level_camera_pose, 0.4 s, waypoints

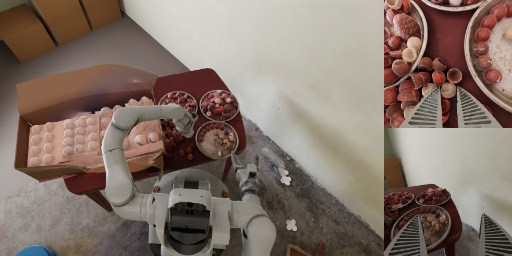R 300 1127 494, 9 35 93, 100 0 -9, 119. L -2 1304 705, 6 96 26, 78 12 -61, 30. Camera 1328, 2 87 50, 100 -2 0
R575782373509535593600500491119 L499826426506596526578512439030

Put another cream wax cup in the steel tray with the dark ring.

L500825426506596526578512439023
